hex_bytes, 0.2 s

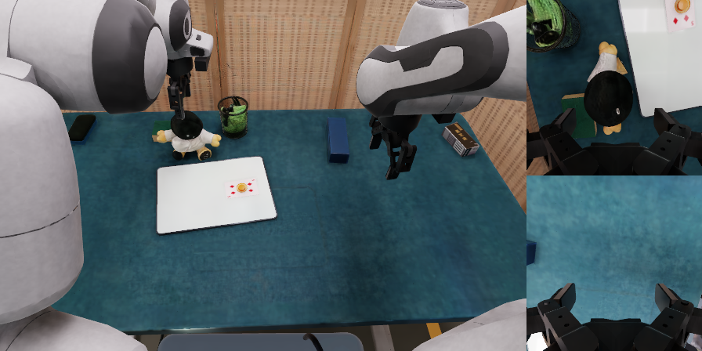R 267 554 547, 0 100 -1, 18 -1 -98, 85. L -191 589 771, 0 100 1, -4 1 -100, 85. Camera 769, 2 74 67, 100 -2 0

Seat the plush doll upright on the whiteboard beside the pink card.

8008008008008008000007FF7E782F7EB8017E5000
